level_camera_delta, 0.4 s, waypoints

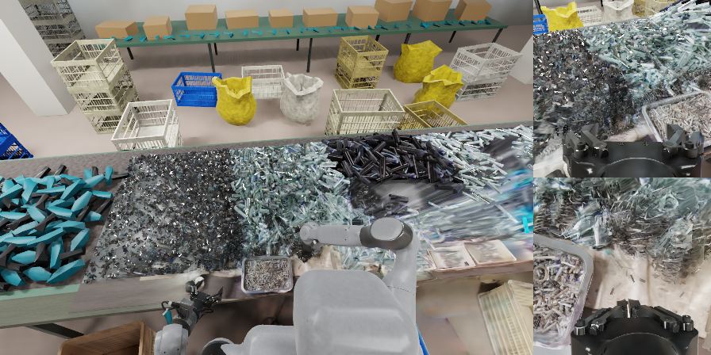R 179 1222 521, -1 100 0, 95 1 33, 3. L -237 1073 366, 24 56 79, 95 2 -30, 88. Camera 1264, -1 74 67, 100 1 0

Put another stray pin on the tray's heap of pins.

R436500483501506500497
